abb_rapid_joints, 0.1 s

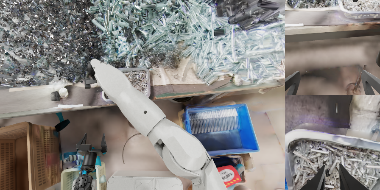R joints -70 8 76 39 23 -33 84, 694 187 47, 0 -1 -100, 98 22 0, 20. L joints -32 4 4 -126 4 26 0, 442 254 8, 93 1 -36, 1 -100 -1, 89. Camera 432 4 792, 28 2 -96, 2 -100 -1
T_ROB_R: MoveAbsJ [-69.7,7.6,75.8,39.0,23.2,-32.5,83.7], vmax, fine, tool0;
T_ROB_R: g_MoveTo 20.1;
T_ROB_L: MoveAbsJ [-31.7,4.0,3.6,-126.2,4.5,25.7,0.2], vmax, fine, tool0;
T_ROB_L: g_MoveTo 89.1;

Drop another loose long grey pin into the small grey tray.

T_ROB_R: MoveAbsJ [-69.2,8.0,75.6,38.7,23.1,-31.5,82.8], vmax, fine, tool0;
T_ROB_R: g_MoveTo 21.8;
